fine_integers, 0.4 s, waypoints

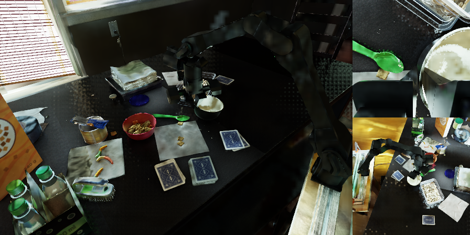R 440 -55 61, 8 -16 -98, -68 -73 7, 4. Camera 96 477 503, 50 -61 -61, -80 -60 -6
44011,-5521,6119,28087,-10893,1971,386

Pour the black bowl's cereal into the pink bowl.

44374,-4791,4719,26780,-10166,838,159
